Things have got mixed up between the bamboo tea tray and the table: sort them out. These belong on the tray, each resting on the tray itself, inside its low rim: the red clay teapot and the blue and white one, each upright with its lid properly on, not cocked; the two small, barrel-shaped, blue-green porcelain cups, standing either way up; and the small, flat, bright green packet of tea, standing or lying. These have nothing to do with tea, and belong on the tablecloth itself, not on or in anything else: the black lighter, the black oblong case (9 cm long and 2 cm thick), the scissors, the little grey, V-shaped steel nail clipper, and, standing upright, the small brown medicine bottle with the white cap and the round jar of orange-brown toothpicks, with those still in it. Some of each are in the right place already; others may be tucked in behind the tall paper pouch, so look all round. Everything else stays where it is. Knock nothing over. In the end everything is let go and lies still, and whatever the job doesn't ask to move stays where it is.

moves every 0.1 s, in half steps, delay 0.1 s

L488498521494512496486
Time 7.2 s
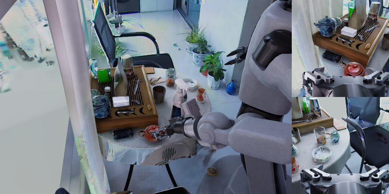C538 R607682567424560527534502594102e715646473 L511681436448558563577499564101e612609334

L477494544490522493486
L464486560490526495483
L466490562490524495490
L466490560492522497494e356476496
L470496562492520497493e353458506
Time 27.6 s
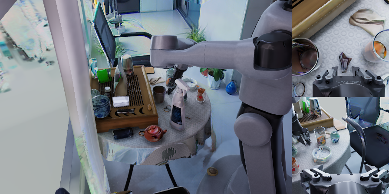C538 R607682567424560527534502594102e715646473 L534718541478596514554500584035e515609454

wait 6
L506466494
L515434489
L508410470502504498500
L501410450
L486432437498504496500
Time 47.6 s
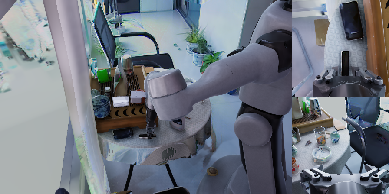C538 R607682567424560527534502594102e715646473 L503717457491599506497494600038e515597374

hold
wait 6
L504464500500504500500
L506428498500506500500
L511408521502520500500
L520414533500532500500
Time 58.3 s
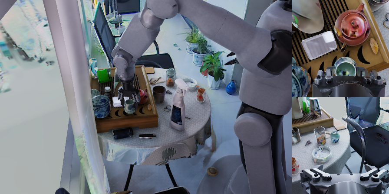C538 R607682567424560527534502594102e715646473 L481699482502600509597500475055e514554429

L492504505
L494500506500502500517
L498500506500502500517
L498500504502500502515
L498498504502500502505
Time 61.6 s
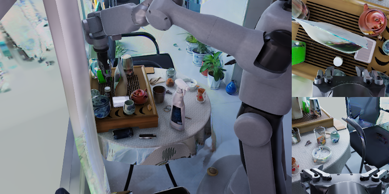C538 R607682567424560527534502594102e715646473 L452679511504600507541504409055e514573451

L493514510502512498500e492534499
L495512508502510498500
L496510504500510500500
L498510506500510500500
L498512506500510500500
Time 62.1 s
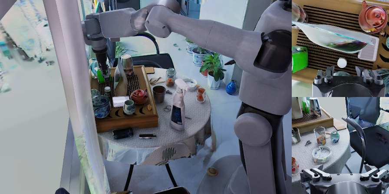C538 R607682567424560527534502594102e715646473 L452682514506600507532505405055e513579453

L496512504500508500500
L498506502e496522500
Le496514496
hold
L498504496
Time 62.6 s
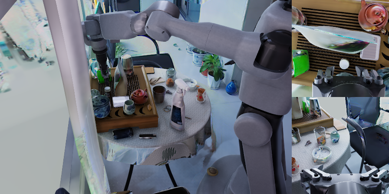C538 R607682567424560527534502594102e715646473 L452683515506600508528506404055e513582454

L498504496
L498504496
hold
hold
hold
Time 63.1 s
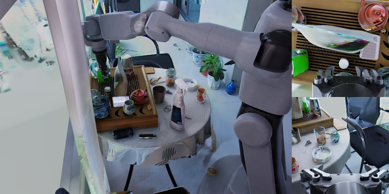C538 R607682567424560527534502594102e715646473 L451684514506600507528505404055e513584454

hold
L500518502
L500538504
L504546506
L502536506
L498524504
L498514502
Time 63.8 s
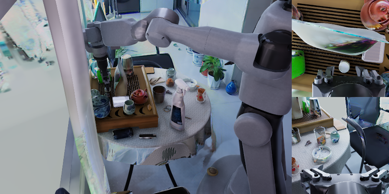C538 R607682567424560527534502594102e715646473 L452692515506600507529505404055e513590455

L498512500e498520498
L498514502e498522498
L504516504
L500512502
L500510502
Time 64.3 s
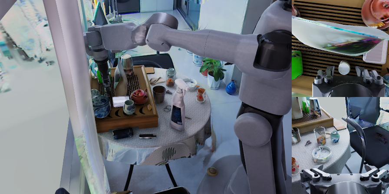C538 R607682567424560527534502594102e715646473 L452696515506600507529505404055e513593455

L500512502
L500512502
L500506502500502500460
L500500504500502500460
L500498502500500500465
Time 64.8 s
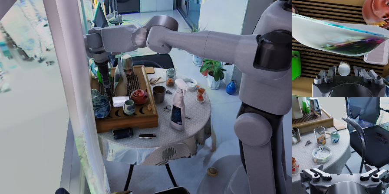C538 R607682567424560527534502594102e715646473 L452698515506600507528505404028e514595456

L502500502500500500481
L502500502500500500481
L502500502500500500481
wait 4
L500464496
L499426490500498500490
L502400468502486500490
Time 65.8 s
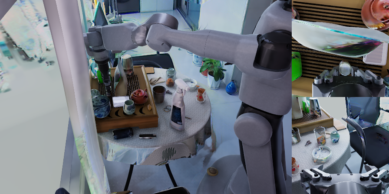C538 R607682567424560527534502594102e715646473 L452691515506600507529505404028e513588452

L516402449500476500490
L533410434498474498490
L545416435498474496490
L557422436500474498490
L566424440500478498490
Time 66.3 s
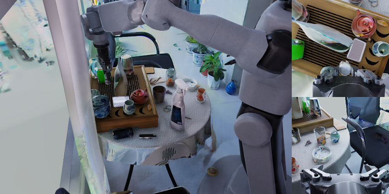C538 R607682567424560527534502594102e715646473 L458666501503600509553506415028e512562432

L579450463498492498490
L577476483498502498490
L579486491498506498490e513472461
L545488491
L546500507500510500490
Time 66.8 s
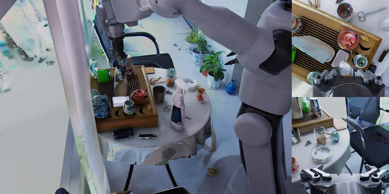C538 R607682567424560527534502594102e715646473 L475658496505600509554505416028e515549419

L557510516500514500490
L571510523500516500490
L547506515500510502490
L545512517500510500490
L550520524500510500490
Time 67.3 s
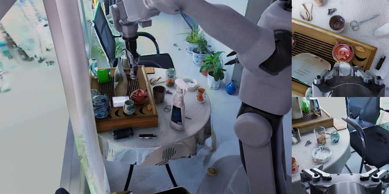C538 R607682567424560527534502594102e715646473 L488660500505600508546505411028e517547419

L562526530500512500490
L543520517500510500490
L541522517500508500490
L546528525500508500490
L562534530500510500490
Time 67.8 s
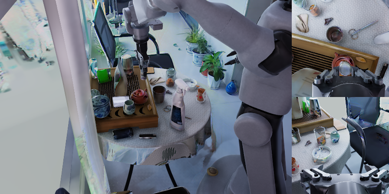C538 R607682567424560527534502594102e715646473 L502667507506600508538505407028e517548424

L541522521
L539524521500504500490
L544532527500504500490
L558540530498508498490
L539526521
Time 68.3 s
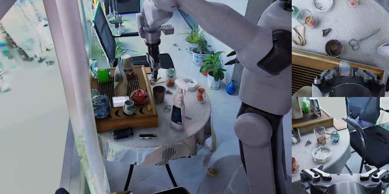C538 R607682567424560527534502594102e715646473 L513674512506600507533505406028e516550431

L535528522
L540534529502502502490e492528528
L554544530500506500490e492536533
L537528521
L533530520
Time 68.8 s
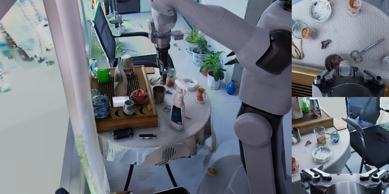C538 R607682567424560527534502594102e715646473 L523683518507600507530504405028e515556440

L534540526502502500490
L548550529
L529532520e492540522
L521536517500502500490e489548517
L519552519
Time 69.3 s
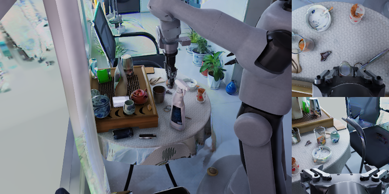C538 R607682567424560527534502594102e715646473 L532693523507599507529505404028e515564447

L525562520
L513542515
L501536508e492542505
L494536504e488546499
L500536500
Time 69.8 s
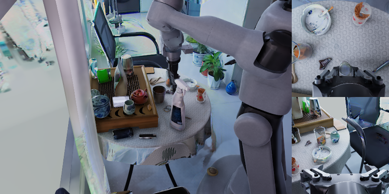C538 R607682567424560527534502594102e715646473 L536705526507599507528505404028e514574451

L496526504
L494522506
L494520502
L494516502e492528493
L496514502e493530491
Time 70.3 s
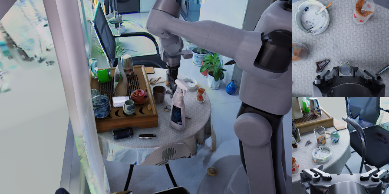C538 R607682567424560527534502594102e715646473 L536711526507599507528505404028e513580452

L498512502
L496510504
L494512502
L494508502
L496504502500502502519e496514494
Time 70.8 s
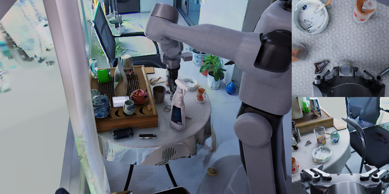C538 R607682567424560527534502594102e715646473 L536713526507600507528505404029e512584451

L496502502500502502519e496512494
L498500502500498500516
L494500502500498500505
L494500500
L496500500
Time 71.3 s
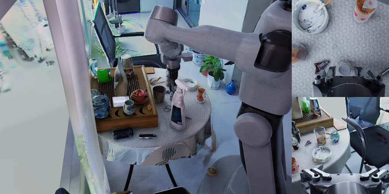C538 R607682567424560527534502594102e716646476 L536713526507600507528505404046e511584450

hold
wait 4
R481492515499490492494 L498470498
R462486529495482484494 L496440496
R462480529499484490495 L496444500
R470496522499484486500e574390678 L500448496
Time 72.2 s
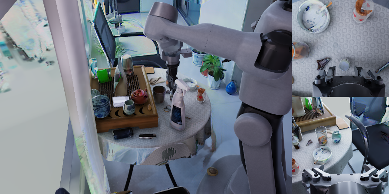C538 R601679572426565519526501597096e721641496 L535705526506600508528506404046e511580448

R464500522495484484500e562356707 L501438492
R464506524498480478500 L494422500
R479506519499488486500 L498448498
R470510522499490486495e476422619 L498450496
R456514523497486482495e452402647 L499438492
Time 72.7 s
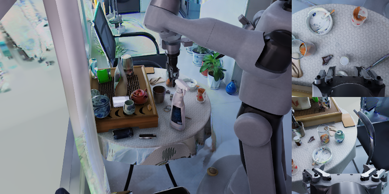C538 R592679576433574508515503599095e725618536 L534691524507600507528504404046e511571443

R448516528502482478500 L494422498
R466514522501490486500 L500450498
R459514519501490488500 L502480498
R445522516499486486500e400394605 L504498496
R436520526503482484500e372374609
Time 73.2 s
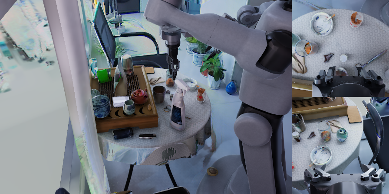C538 R579682581443582500502502600091e709597564 L533681524507600507528505404046e512565440

R463522517503488488500
R463524515503488490495
R445524510501482490495
R435526511503478490500
R457520513502488494500
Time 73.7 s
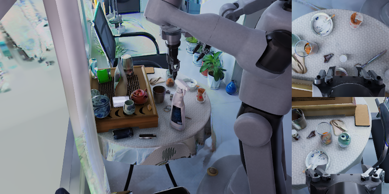C538 R565687583451587493487501599087e681577580 L534681524507600507528505404046e512565440

R457520509500486494500e409466518
R444524504500480494500e391468516
R439524510504480494500
R459522507502486494500
R466518504502488496493
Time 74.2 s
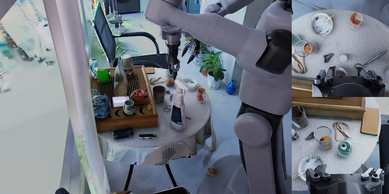C538 R552692584457589487472501596087e658571584 L534681524507600507528505404046e512565440

R468516504502488496493
R474516502502490496495
R478512502502492498500
R482512501500494498500
R486510501500494498500
